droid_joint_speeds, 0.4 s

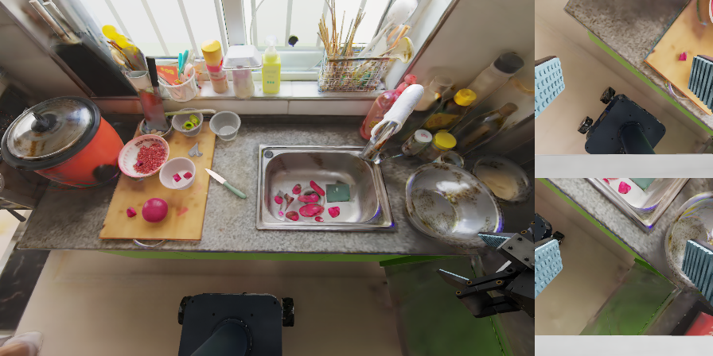R joints 52 -3 -111 100 123 -19, 347 -498 534, 29 -2 -96, 61 -77 21, 84. L joints -54 -3 -110 77 -126 119, 345 492 534, 28 -1 -96, 61 -77 18, 84. Torso joints 189. Base. Camera 304 -176 920, 43 1 -90, 1 -100 -1

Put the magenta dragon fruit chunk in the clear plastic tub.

[0.00, 0.00, 0.00, 0.00, 0.00, 0.00, 0.00, 0.00, 0.00, 0.00, 0.00, 0.00, 0.00, 0.00, 0.000, 0.046, 0.014, -0.001]
